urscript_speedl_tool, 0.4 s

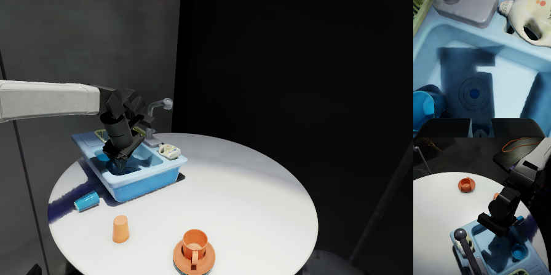R -224 347 546, 4 86 51, 92 17 -36, 0. Camera 431, 5 36 93, 99 -13 0

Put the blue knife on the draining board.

speedl(in_tool([-0.013, 0.014, 0.009, -0.02, -0.07, 0.08]), a=5)
rq_move(255)
